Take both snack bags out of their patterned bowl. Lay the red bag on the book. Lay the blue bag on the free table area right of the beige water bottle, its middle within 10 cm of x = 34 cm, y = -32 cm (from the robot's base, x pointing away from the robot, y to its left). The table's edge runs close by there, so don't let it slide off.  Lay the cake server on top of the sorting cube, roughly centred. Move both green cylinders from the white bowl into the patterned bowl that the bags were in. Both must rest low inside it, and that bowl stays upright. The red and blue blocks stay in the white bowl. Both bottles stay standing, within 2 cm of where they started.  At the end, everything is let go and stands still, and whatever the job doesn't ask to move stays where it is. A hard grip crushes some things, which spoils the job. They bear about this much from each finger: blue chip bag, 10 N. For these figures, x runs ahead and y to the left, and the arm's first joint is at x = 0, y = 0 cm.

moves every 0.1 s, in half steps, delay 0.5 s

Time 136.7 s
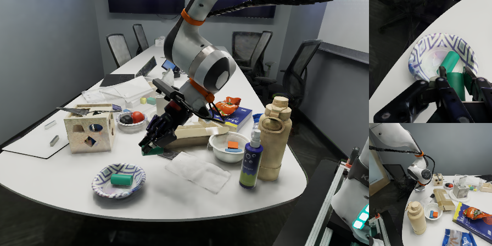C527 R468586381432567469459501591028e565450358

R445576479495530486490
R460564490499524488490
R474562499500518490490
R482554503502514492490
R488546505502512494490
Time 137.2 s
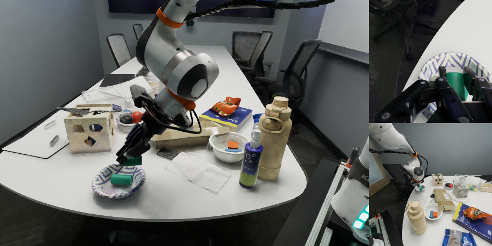C527 R454589371433569475473508596028e558455353

R494532506502510496490
R498528504504508496490
R500522504504506496490
R502520504506504498490
R504520504506504498490
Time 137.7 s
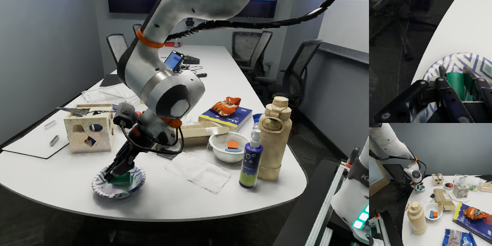C527 R447600368434572479482513598028e549463351

R504522504506504498490
R504522504506502498490
R504520502506502498490
R504512502
R504506502
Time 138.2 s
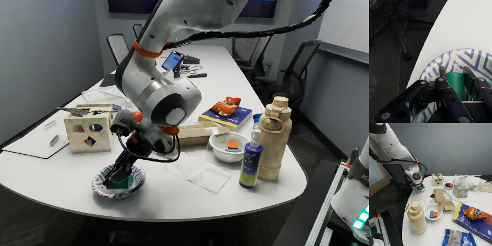C527 R446605368434572479485514598028e545467352

R504502504
R504500504
R506498504
R506500504
R506500502
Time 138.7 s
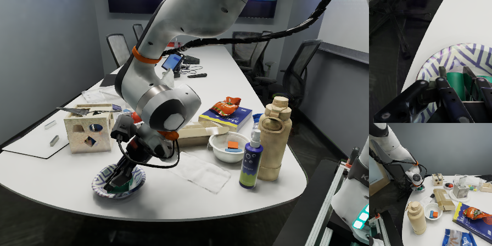C527 R446609368434573480485513598028e543469352

R506498502
R504498500
hold
hold
hold
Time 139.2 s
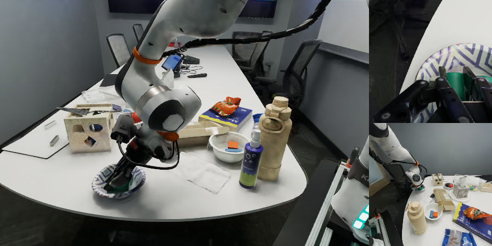C527 R446609368434573481485512598028e543469352

hold
R500496500500500500514
R500496500500500500509
R500496500500500500509
R500496498
R504470498
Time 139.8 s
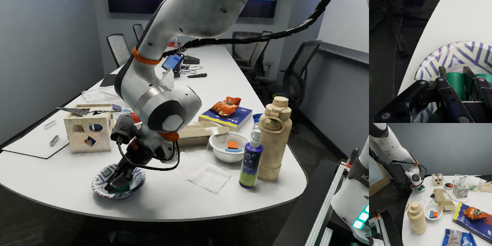C527 R447609369435574482486511598028e543469351

R508444500
R514406499
R524378497
R530360495
R536352494494500500500
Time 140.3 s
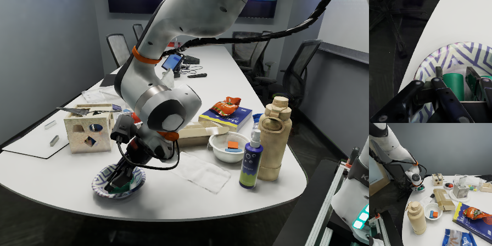C527 R447609369434574483486511598037e544468351

R540354494494500498500
R542358494494500498500
R536402492494498498500
R532446491494498498500
R526486491494500496500
